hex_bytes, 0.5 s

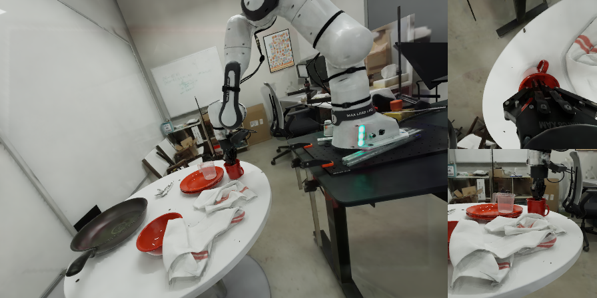R -61 370 825, -1 100 -1, -50 -1 -87, 7. Camera 428, -9 30 95, 95 30 0

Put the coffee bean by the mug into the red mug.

7F680380C8097F97EFC0C
